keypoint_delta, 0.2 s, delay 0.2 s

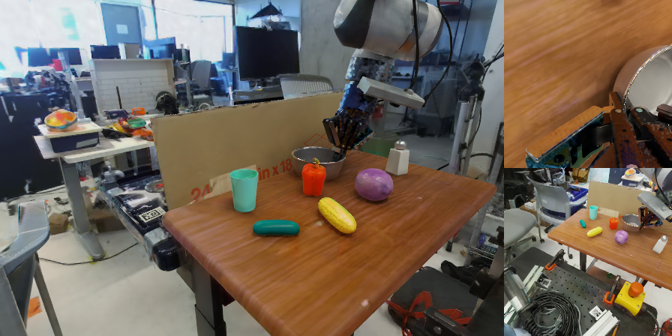R 199 217 641, -26 96 -8, -93 -27 -26, 4. Camera 253, 0 35 94, 100 1 0

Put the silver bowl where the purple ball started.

R502458495496498498504501500
